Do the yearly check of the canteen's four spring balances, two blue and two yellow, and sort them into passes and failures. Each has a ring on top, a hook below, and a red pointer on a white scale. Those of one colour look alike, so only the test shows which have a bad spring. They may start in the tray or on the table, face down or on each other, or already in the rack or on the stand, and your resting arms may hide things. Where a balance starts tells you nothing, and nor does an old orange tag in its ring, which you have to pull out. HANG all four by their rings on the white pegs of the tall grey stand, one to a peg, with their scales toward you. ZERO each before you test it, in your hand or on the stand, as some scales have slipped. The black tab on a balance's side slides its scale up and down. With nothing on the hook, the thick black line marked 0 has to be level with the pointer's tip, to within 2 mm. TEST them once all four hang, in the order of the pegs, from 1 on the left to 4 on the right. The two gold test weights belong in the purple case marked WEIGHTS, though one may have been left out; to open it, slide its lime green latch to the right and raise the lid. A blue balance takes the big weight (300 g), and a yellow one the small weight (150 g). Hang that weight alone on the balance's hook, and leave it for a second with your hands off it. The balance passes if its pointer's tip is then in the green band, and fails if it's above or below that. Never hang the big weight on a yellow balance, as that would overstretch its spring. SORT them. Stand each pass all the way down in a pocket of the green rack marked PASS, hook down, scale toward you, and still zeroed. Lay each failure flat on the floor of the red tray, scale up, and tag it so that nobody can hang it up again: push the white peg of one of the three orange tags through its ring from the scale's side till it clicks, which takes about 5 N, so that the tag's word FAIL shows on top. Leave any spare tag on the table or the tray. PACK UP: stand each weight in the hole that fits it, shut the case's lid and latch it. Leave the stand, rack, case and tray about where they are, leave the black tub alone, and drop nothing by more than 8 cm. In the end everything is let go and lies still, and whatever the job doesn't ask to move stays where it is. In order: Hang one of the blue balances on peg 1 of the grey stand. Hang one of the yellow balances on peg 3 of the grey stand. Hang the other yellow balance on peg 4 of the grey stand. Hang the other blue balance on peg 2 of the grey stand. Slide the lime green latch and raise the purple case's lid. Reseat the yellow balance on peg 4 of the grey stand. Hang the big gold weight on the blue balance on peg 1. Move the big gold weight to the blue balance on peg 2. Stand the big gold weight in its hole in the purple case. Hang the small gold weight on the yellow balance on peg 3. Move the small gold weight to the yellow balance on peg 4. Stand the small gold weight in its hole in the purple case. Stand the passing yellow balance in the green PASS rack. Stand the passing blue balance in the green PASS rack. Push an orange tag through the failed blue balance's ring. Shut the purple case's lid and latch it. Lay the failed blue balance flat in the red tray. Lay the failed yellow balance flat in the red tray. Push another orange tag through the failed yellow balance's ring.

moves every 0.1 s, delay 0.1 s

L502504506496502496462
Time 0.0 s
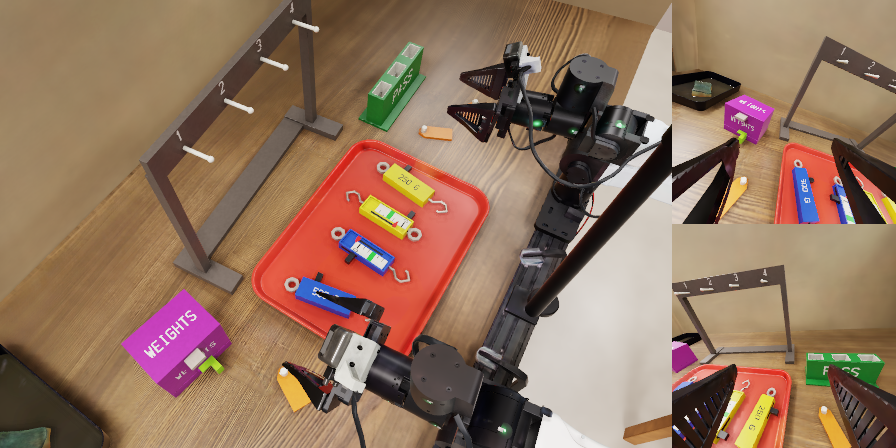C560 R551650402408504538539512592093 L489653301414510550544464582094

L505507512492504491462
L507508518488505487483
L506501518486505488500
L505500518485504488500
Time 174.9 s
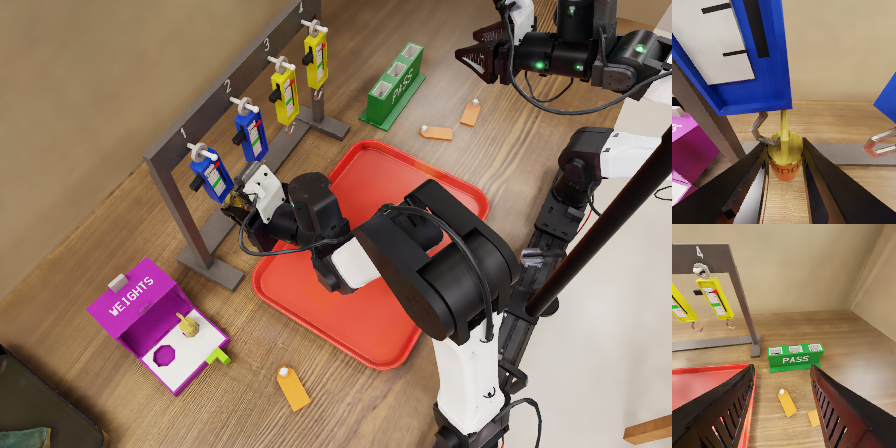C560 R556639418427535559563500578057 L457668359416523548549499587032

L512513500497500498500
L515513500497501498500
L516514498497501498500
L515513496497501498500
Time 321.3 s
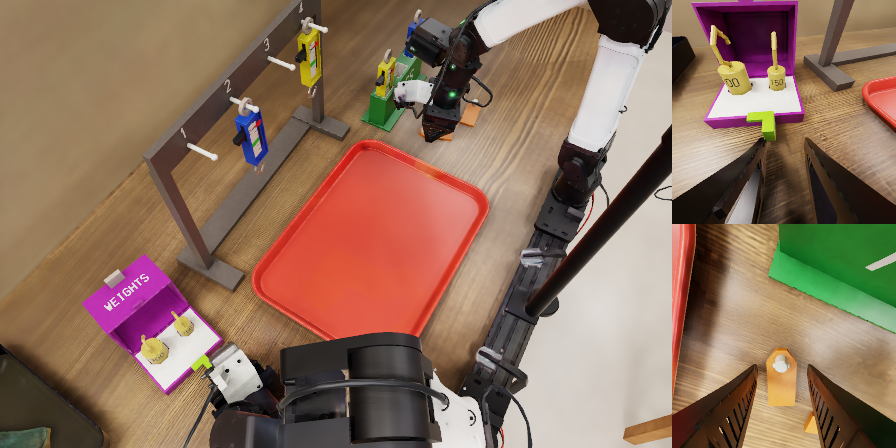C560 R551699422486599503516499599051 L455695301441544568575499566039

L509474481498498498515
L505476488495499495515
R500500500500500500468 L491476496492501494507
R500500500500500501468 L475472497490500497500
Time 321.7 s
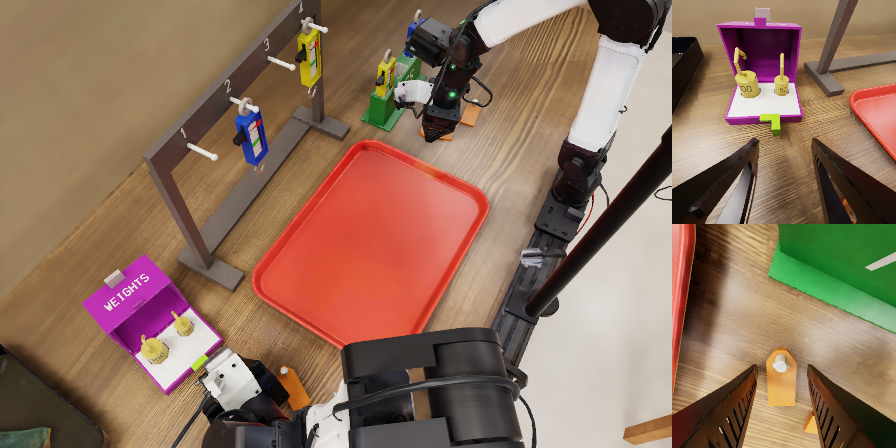C560 R551699422486599503516499599043 L456687297444549567574495567053

R500500500500500501485 L477481496491499500500
R496478502502500502491 L473484498489499497500
R492457505503500504491 L469485500487499491500
R488445509507502510491 L461481505485500492500
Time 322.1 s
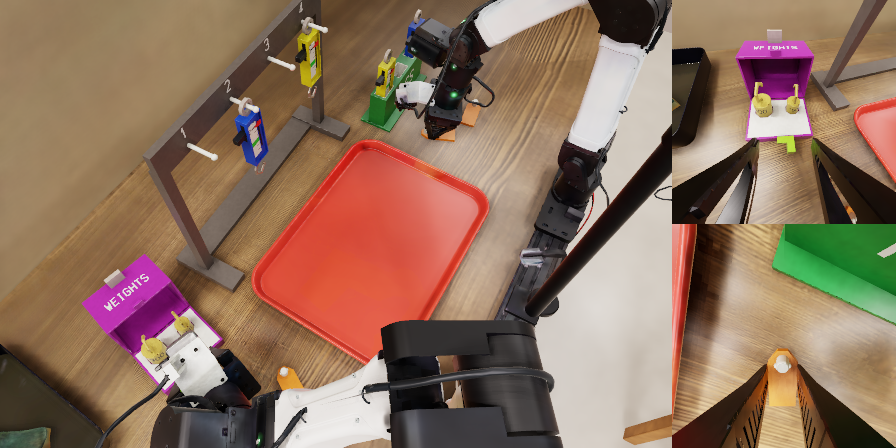C560 R553698420490599501516501599029 L448677298448557564575495566053

R481441515511504517490 L460487507485499493500
R487448510510505517490 L468501507485499491500
R492458504507506516490 L473506512485498489500
R495465500506507516490 L474506516485498489500
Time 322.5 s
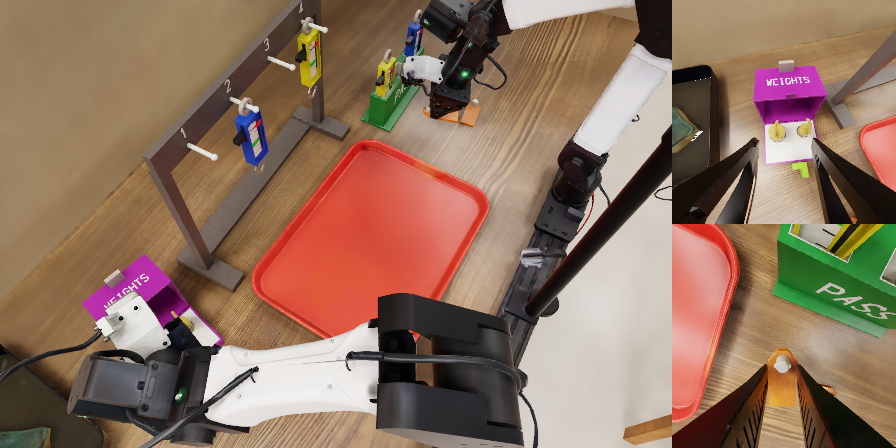C560 R551681423476596512519492598029 L434666304455569556576498564053

R499472497504507516490 L475506519486498490500
R499473497505508517490 L476507520486497490500
R499472497505508518490 L478508521485496489500
R499475497504508516490 L482510517487496491500
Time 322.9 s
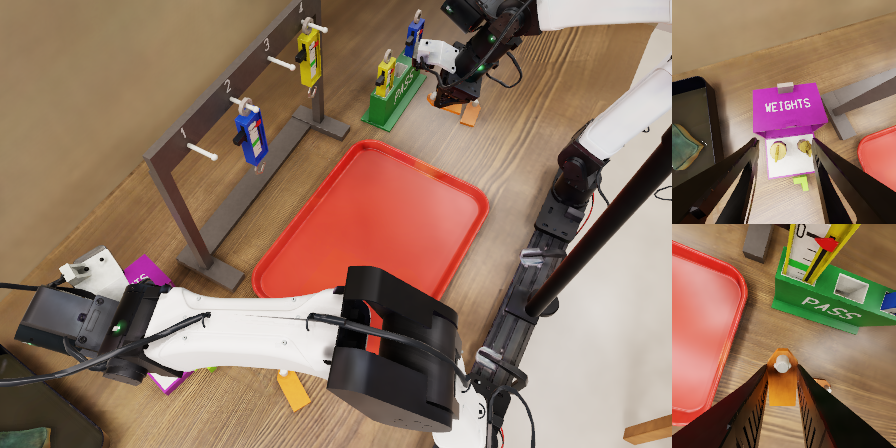C560 R551674421465592519526490596029 L427662313462578549578499563053

R500473497504508518490 L481512518488495492500
R500470497505509520490 L480515518487495490500
R501466497506510523490 L484522520489495492500
R501464497506511523490 L490528519492496495500
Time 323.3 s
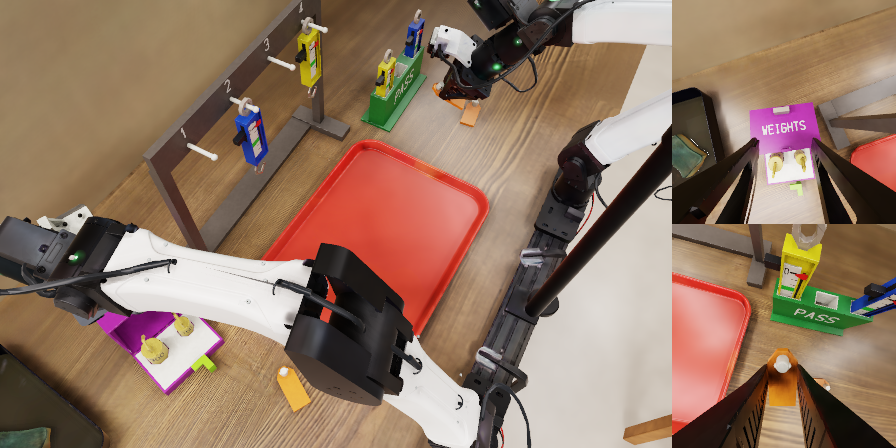C560 R552666420451582529535488593029 L421659323467585541578500563053

R502466497506511523490 L497528506494495495500
R502466497506511523490 L499524496495495495500
R503466497506511522490 L499521491496496495500
R503467498505510521490 L499521491496497495500
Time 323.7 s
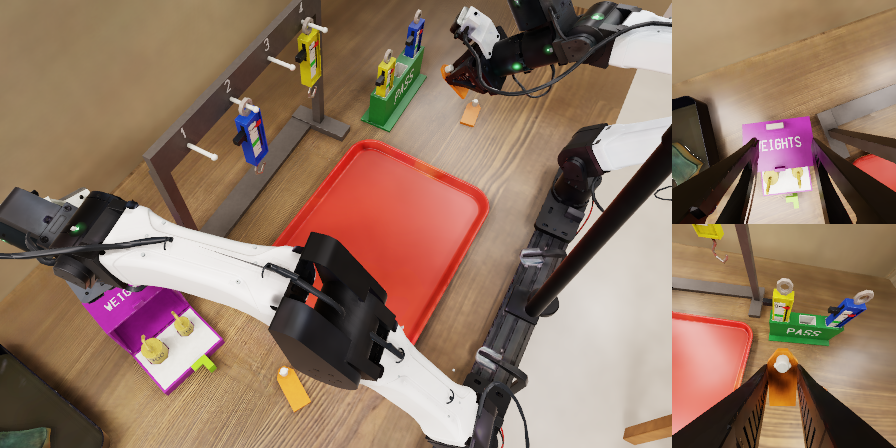C560 R553655419437565542548490587029 L420660328467586538577501564053

R502477500503508515490 L500522492496497495500
R502480501503507513490 L500523492496497495500
R502481501503506512490 L501521493497498496500
R503481501503506512490 L502514495498499497500
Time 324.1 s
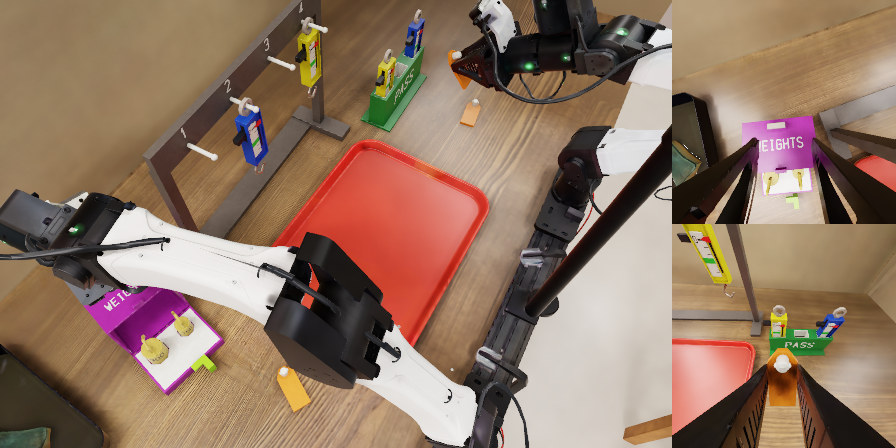C560 R554648418431552550555494583029 L420663328468588536576501565053

R502481501504506511490 L503509497
R501485501503505509490 L502507497
R502487501502504508490 L502506498
R503488502502504507490 L501504498
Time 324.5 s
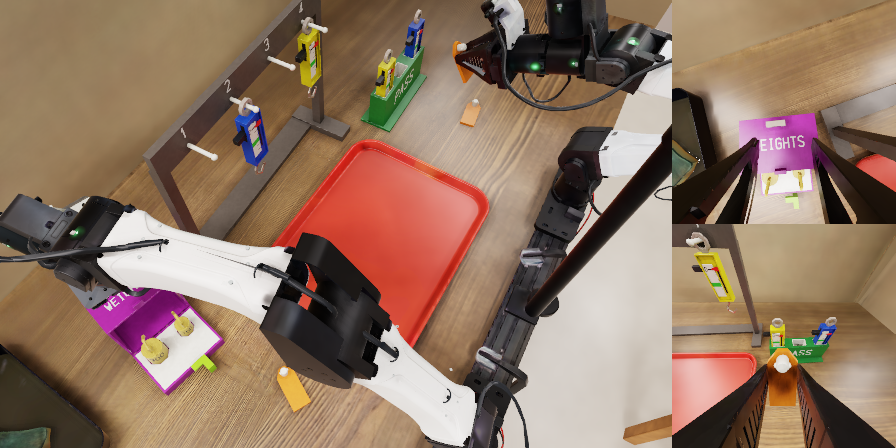C560 R555644418428543554559496581029 L420665327469589535576501565053

R502485501503504508490 L500502499
R501485501503504508490
R501488502503503507490
R502491502502503505490
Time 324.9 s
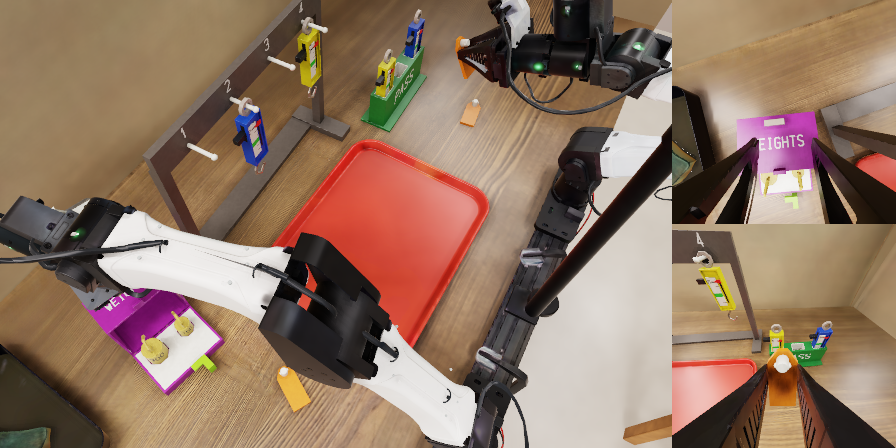C560 R555641418427537558561498579029 L421666327470589535576500565053

R501493502501502503490
R501493502501501503490
R500494501501501503490
R499494500501501503490
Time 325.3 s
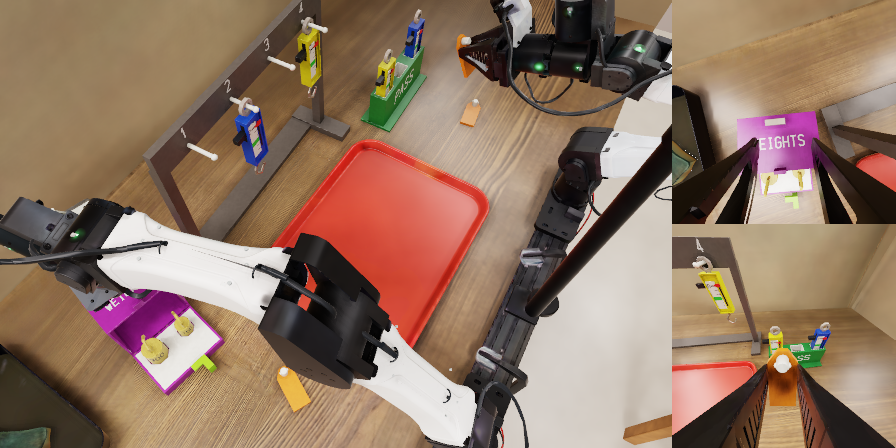C560 R555640418427537558562499578029 L420666327470589535576500565053

R500494500
R501497501
R500498501
hold
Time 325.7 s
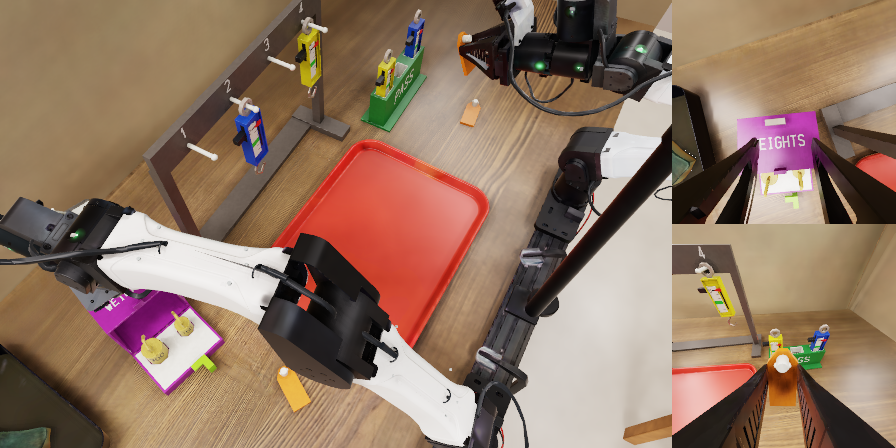C560 R555639418427534559563500578029 L420666327470589535576500565053

hold
hold
hold
L493506503499500499500
L487513506
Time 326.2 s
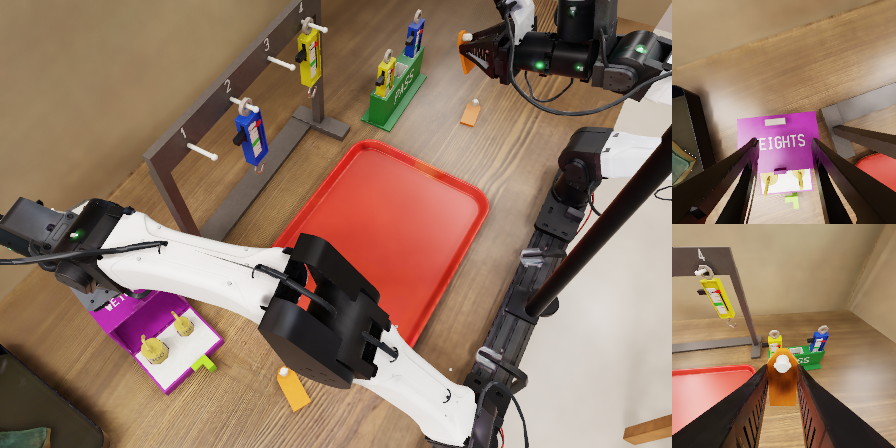C560 R555639418427534559563500577029 L420666327470589535576500565053

L481518509
L481516510
L485508510
L491503509
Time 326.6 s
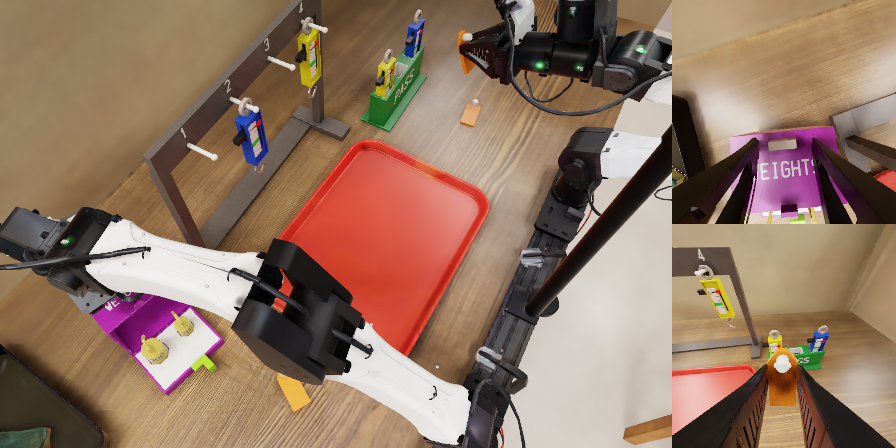C560 R555639418427534559563500577029 L415674329472590534576499565053

L495498506
L497499505
L498498504
L498499504
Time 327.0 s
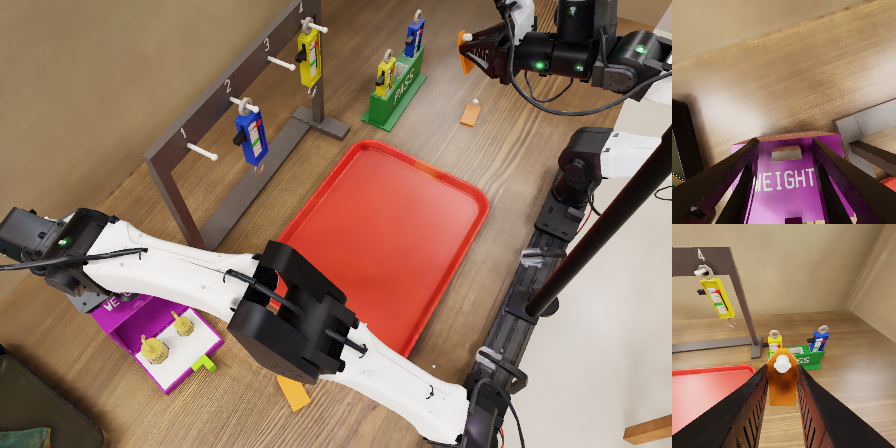C560 R555639418427534559563500578029 L413675330472590534576499565053

L498499503
L498498503
L498499502
L499498502
L500498502499500501495
L500498502499500501495
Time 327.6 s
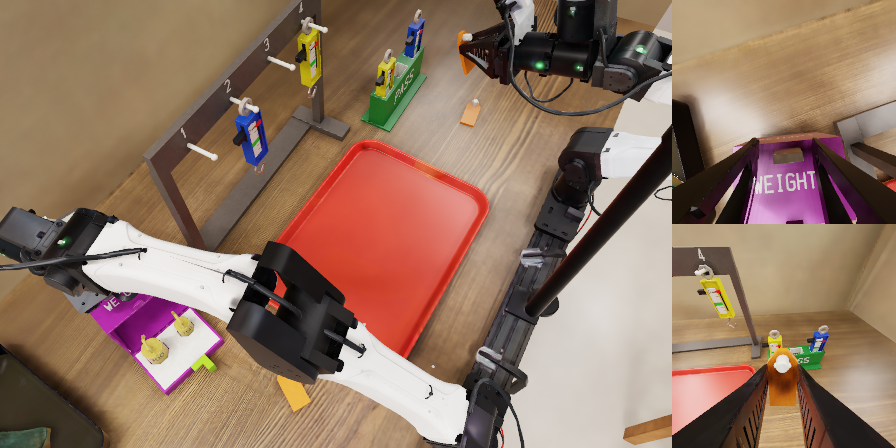C560 R555639418427534559563500578029 L413675330471589534576499565052

L500498502499500500494
L500498501500500500494
L501499500500500500494
L501499500500500500494
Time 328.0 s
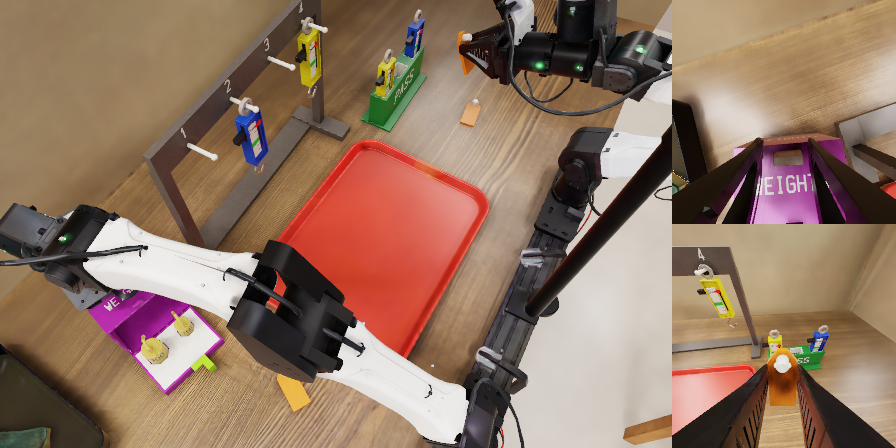C560 R555639418427534559563500578029 L412675330470590533575501566044

L502499500500500500494
L502499500500500500494
L502499500500500500494
L502499500500500500494
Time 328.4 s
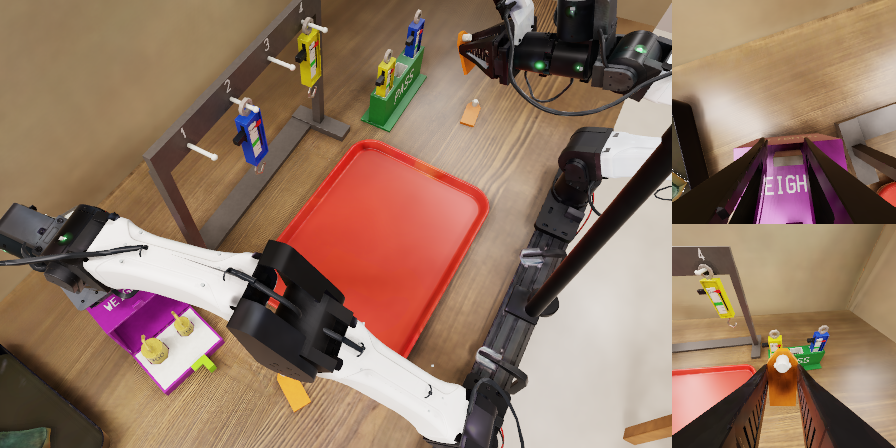C560 R555639418427534559563500578029 L413675330470590533575501566034

L501499499500500500494
L501499499500500500494
L501498498500500500494
L500498498500500500494
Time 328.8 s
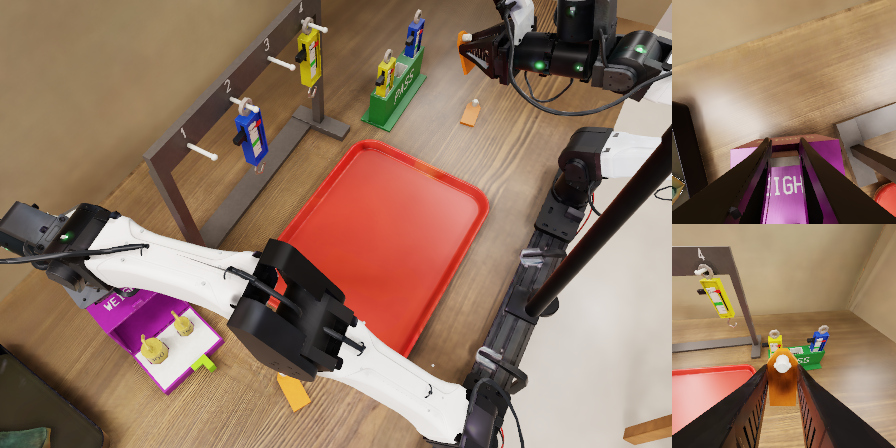C560 R555639418427534559563500578029 L413675331470590533576501565028

L501499498500500500494
L501498499500500500495
L501499499500500500495
L506490486504499503507
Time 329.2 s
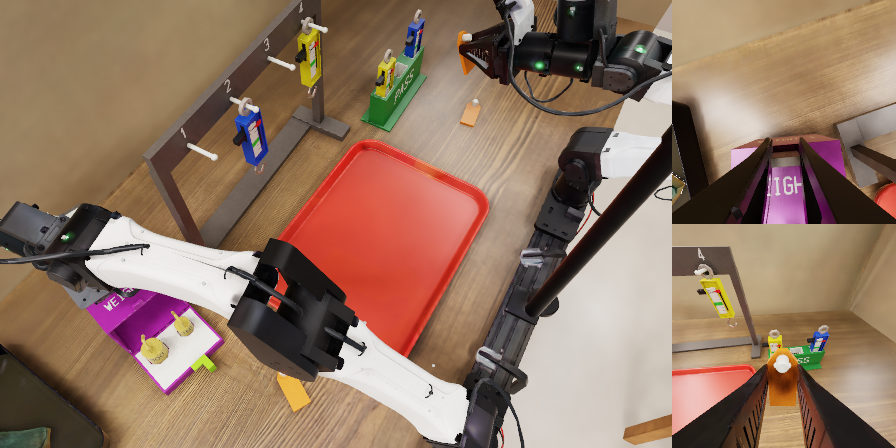C560 R555639418427534559563500578029 L413675331470589533576501566027

L512481474508498506500
L520477468511498509500
L525476464512499510500
L527481461513499511500
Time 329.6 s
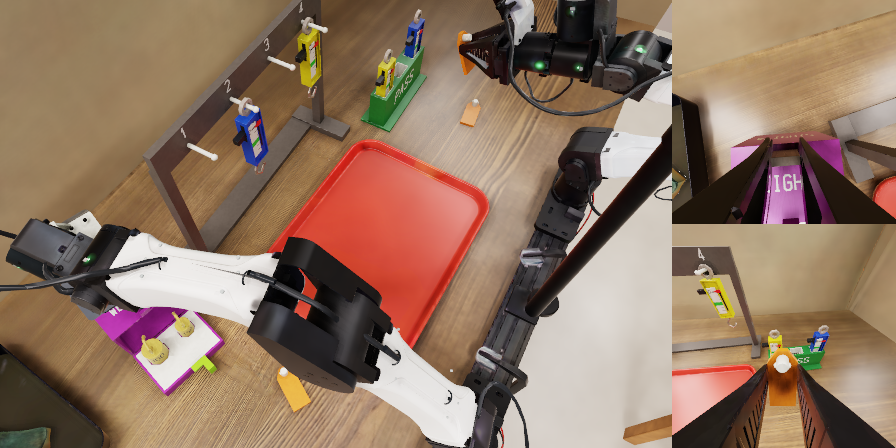C560 R555639418427534559563500578029 L417670327462582542575501566027

L527485460514499511500
L528491459514499511500
L528495458514499511500
L528502459515499511500
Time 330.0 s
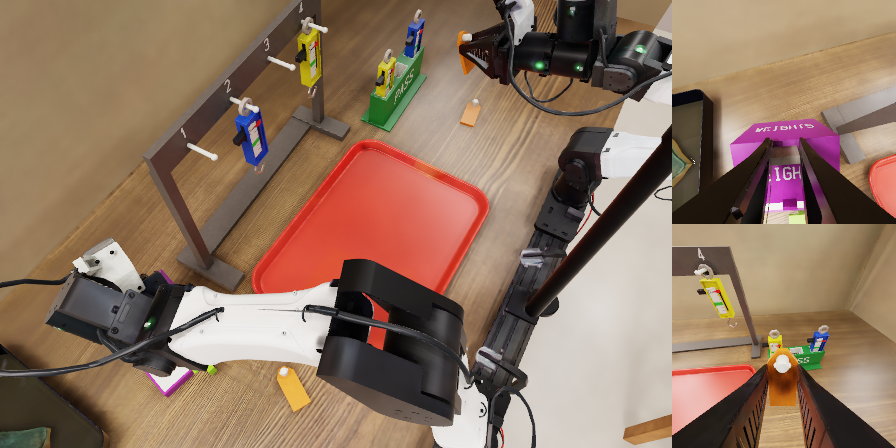C560 R555639418427534559563500578029 L428665315449564557576502565027

L527506460515499511500
L526512462515498510500
L524516464515498510500
L521524468514497507500
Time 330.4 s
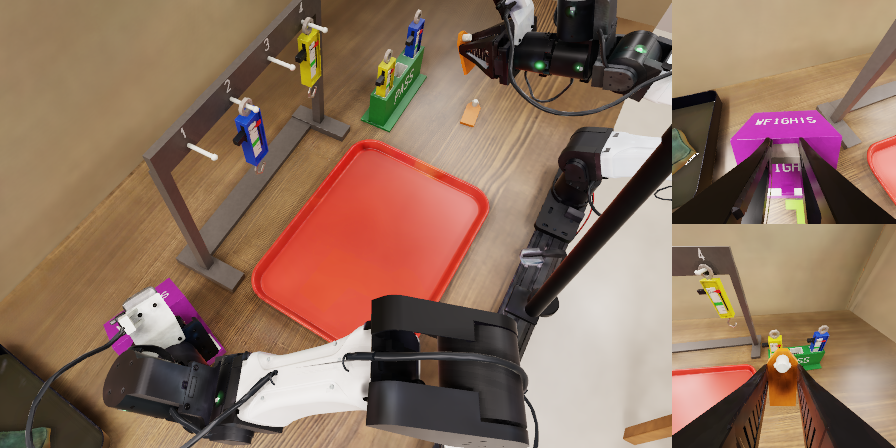C560 R555639418427534559563500578029 L437668305440543568576504565027

L519530472513498504500
L511525481510499500500
L511528482509499500500
L511529483510499502500
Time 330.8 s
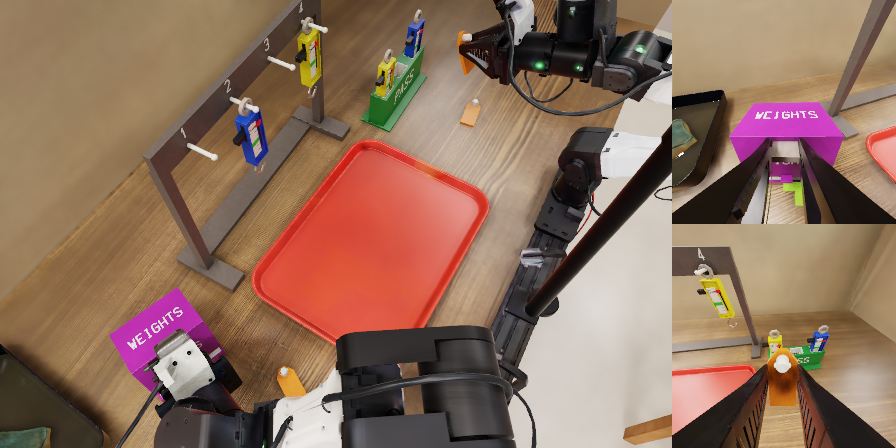C560 R555639418427534559563500578029 L442672299437529572576502565027

L511530483509499501500
L510529485507498499500
L503522492504499498500
L498519498501500497500
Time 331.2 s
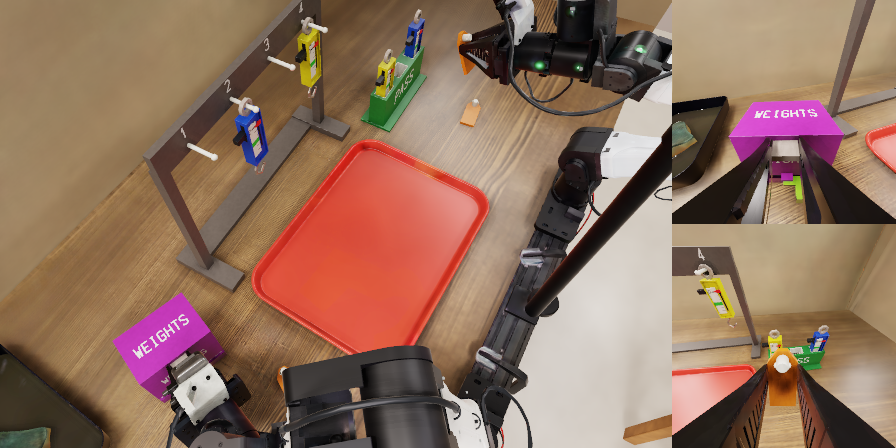C560 R555639418427534559563500578029 L444674297436516575576503565027

L497519499500499495500
L498519498500499495500
L498519498499498495500
L498519497499498495500
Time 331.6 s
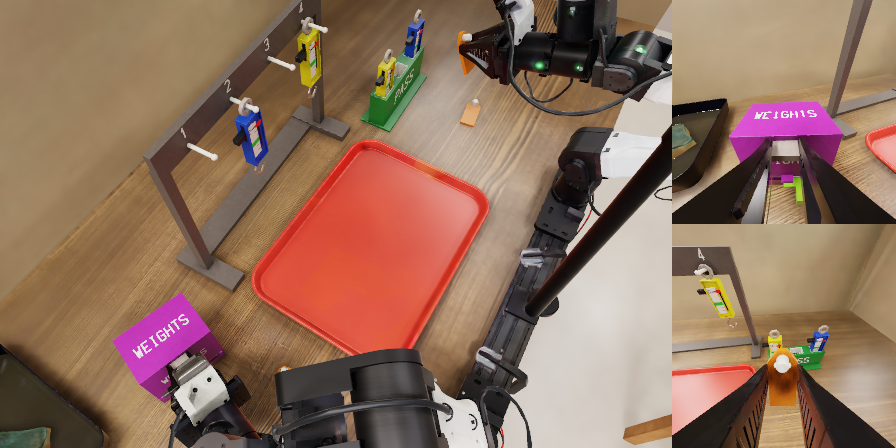C560 R555639418427534559563500578029 L444674297436514576577504564027

L498519497499498495500
L498519497499498495500
L499518497499498495500
L499518496499498495500
L499518496499498495500
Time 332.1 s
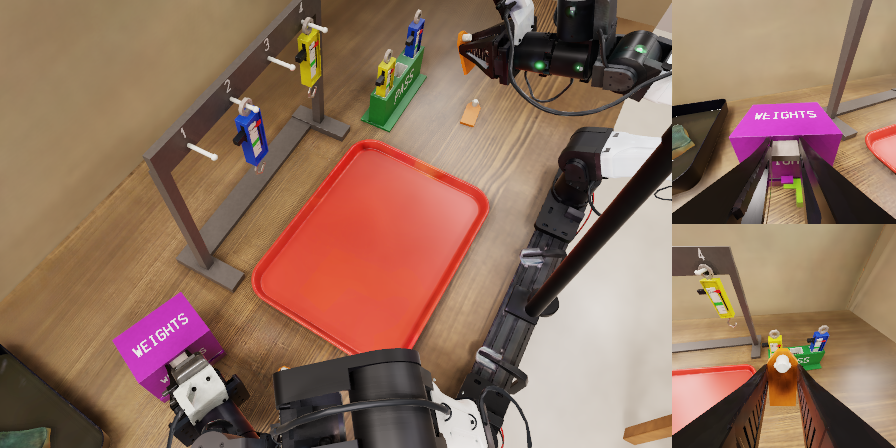C560 R555639418427534559563500578029 L444674297437514576577504563027

L499517496499498496500
L499517496499498496500
L500518495499497495500
L500518495499497495500
L500518495499497495500
L500518495499497495523
L500519496499498495523
L499511496499498498512
L498498498
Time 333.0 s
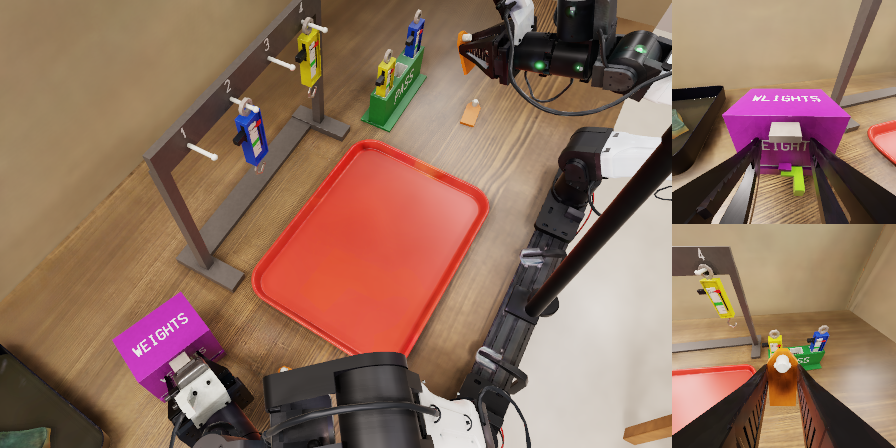C560 R555639418427534559563500578029 L444680296436519574575499566049

L498495499
L499495500
L507494492500501501500
L516494484500502500500
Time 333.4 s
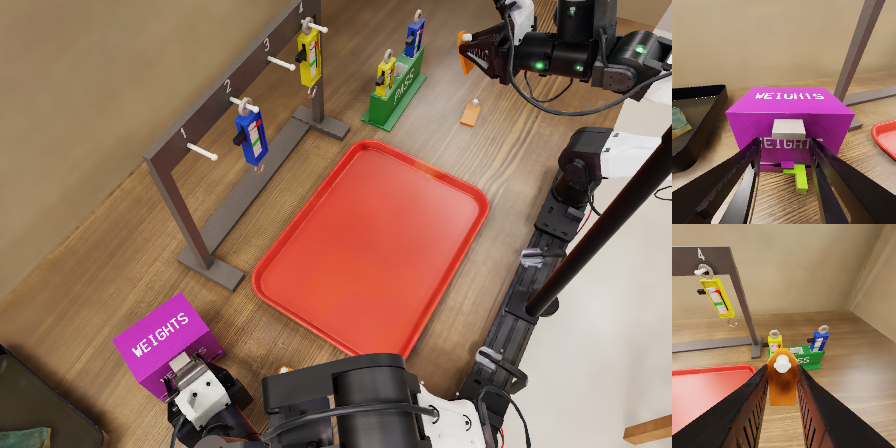C560 R555639418427534559563500578029 L444680295435519573575500567049

L523502481496502496517
L523503486492504497517
L516499494492505501508
L510499496491505503500
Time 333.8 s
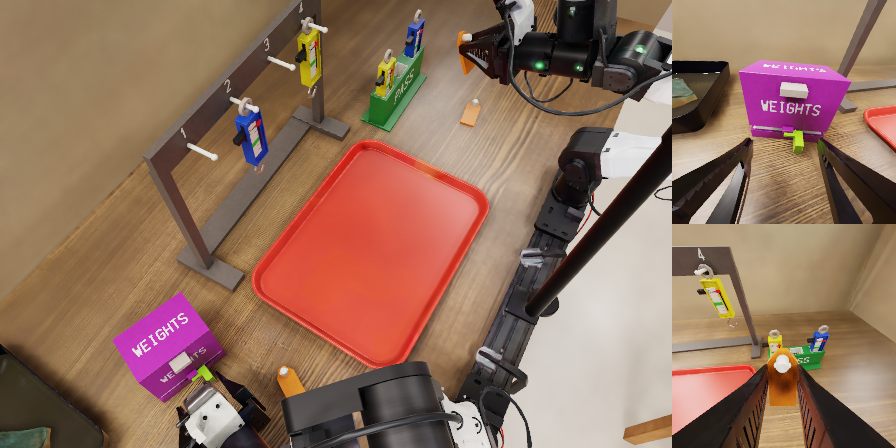C560 R555639418427534559563500578029 L451685288436531570573494568065

L509503497491505501500
L507503496491504501500
L502499495491503503500
L498495495492502504500
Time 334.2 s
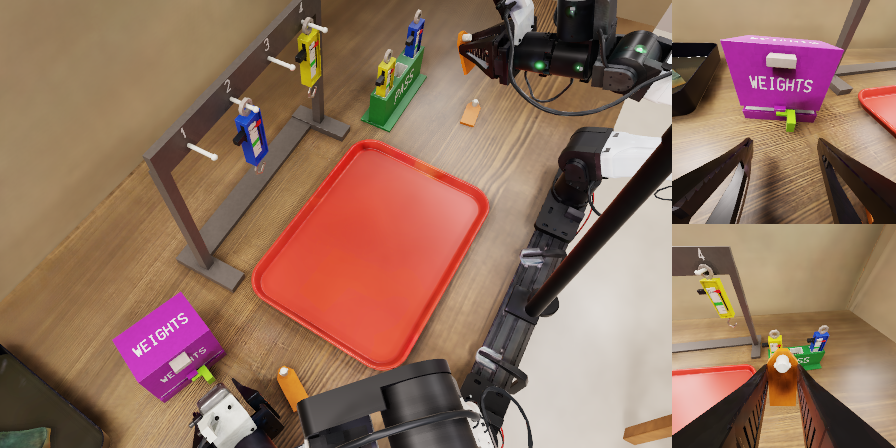C560 R555639418427534559563500578029 L455690287441539570574493566065

L493493498494501505500
L490492502495501506500
L489493504497501505500
L490495506497501504500
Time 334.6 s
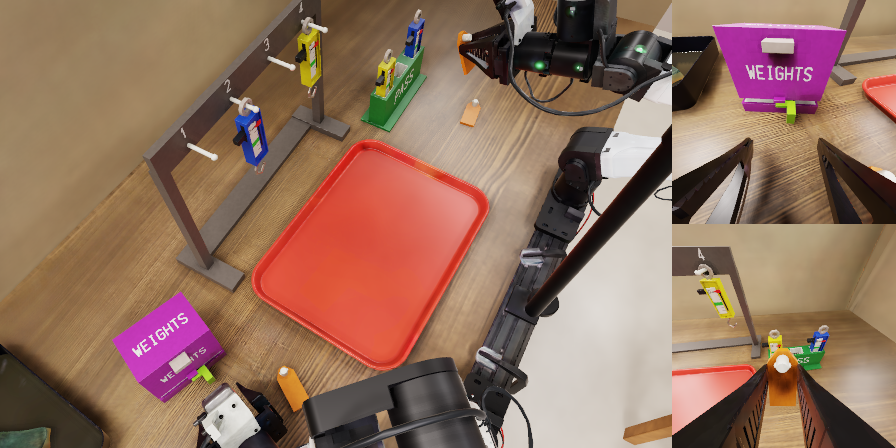C560 R555639418427534559563500578029 L456692286441543568574497567065

L491497509498501502500
L493497507
L494497505
L494496504
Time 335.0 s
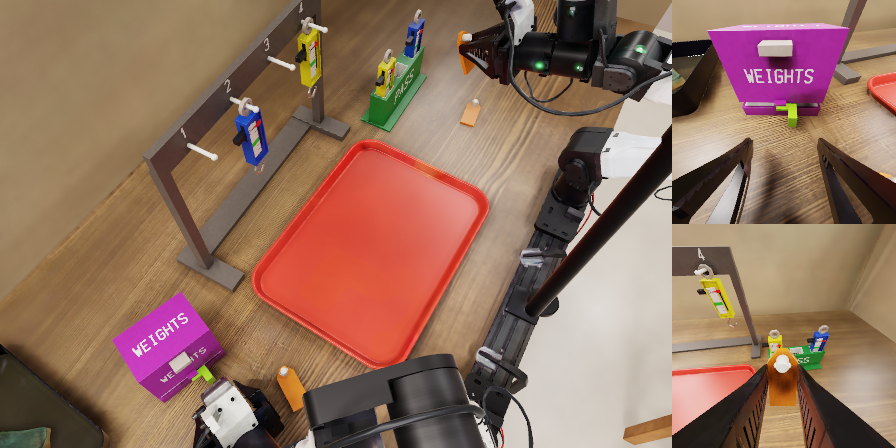C560 R555639418427534559563500578029 L455692287440544567574501567065

L495496504
L495496504
L495496505
L495496504
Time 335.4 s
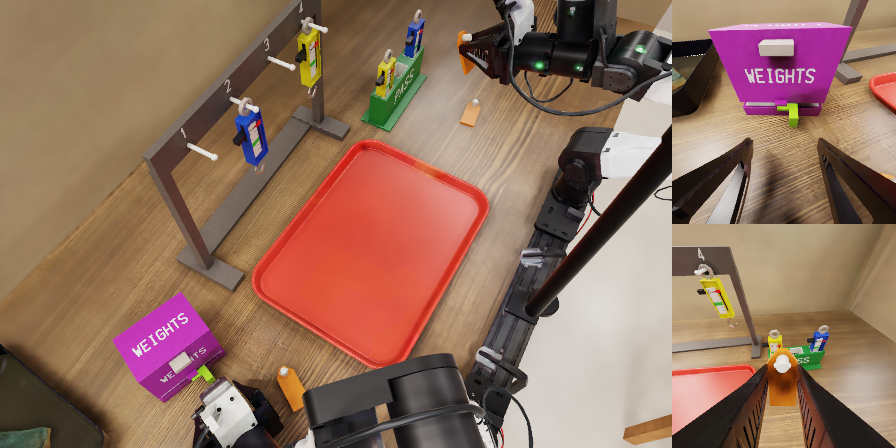C560 R555639418427534559563500578029 L454691287440544567574501567065

L497497502
L499499501
hold
hold
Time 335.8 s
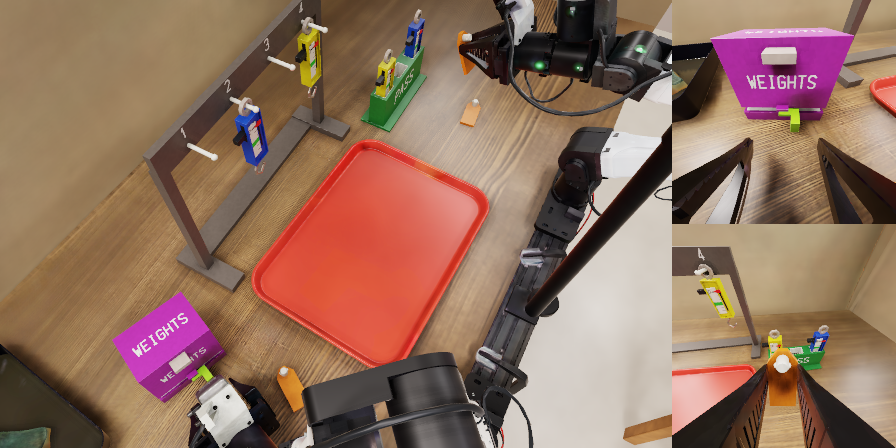C560 R555639418427534559563500578029 L453691288440543567575501567065

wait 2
L494502504501502500500
L488506507502504500500
L486508510502503500500
L487509511
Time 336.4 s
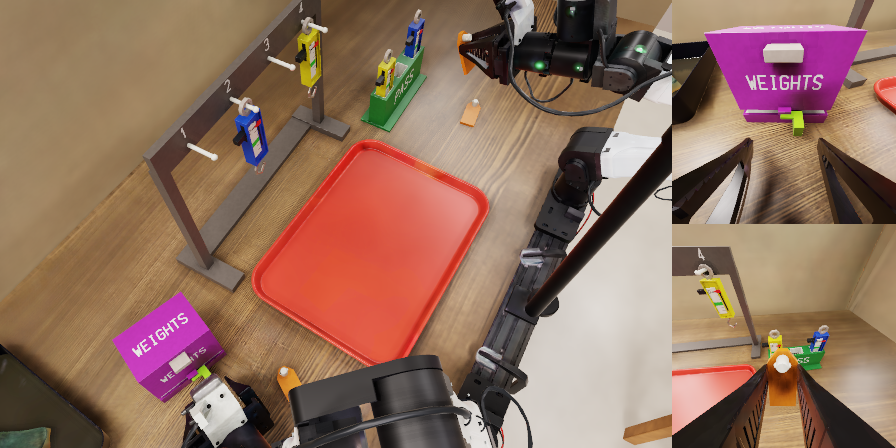C560 R555639418427534559563500578029 L450692289441543568576500565065

L491507511
L493507508
L495504503
L497503499
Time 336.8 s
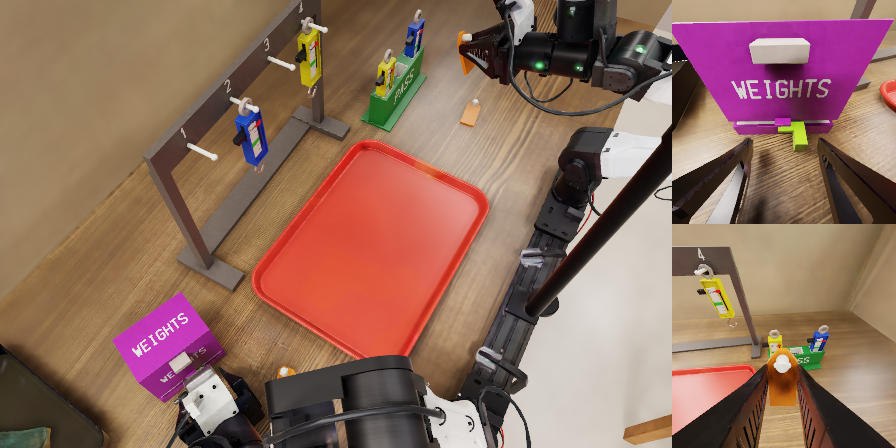C560 R555639418427534559563500578029 L448694293443541571578499563065

L498502497
L498502497
L498502497
L498502497
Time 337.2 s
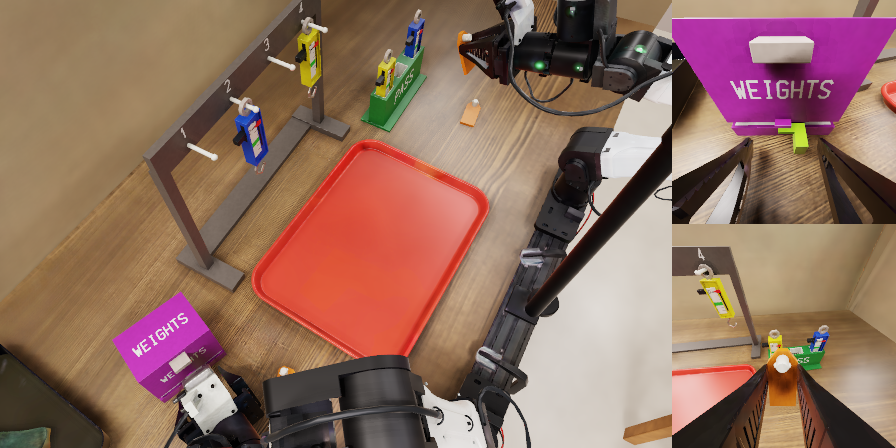C560 R555639418427534559563500578029 L447695294443541571577499563065

L499502498
L499501498
L500501499499500500460
L500500499500500500460
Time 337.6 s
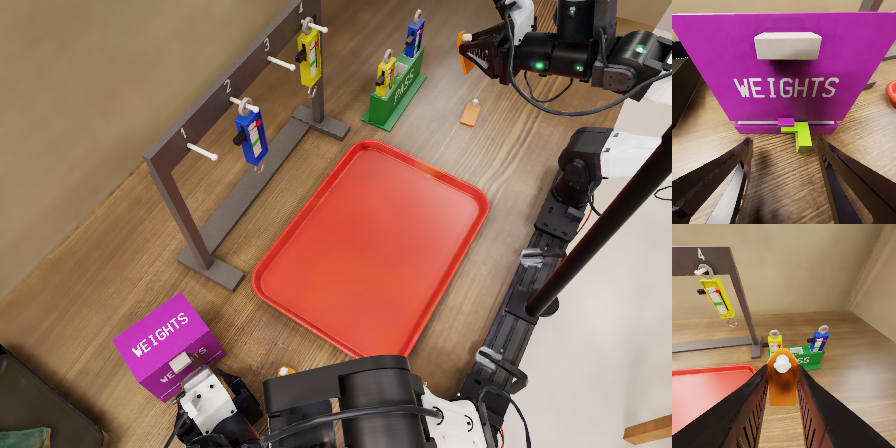C560 R555639418427534559563500578029 L447695293442542570577499564055

L500500499500500500466
L498500498499499500484
L498500498498499501493
L498500497
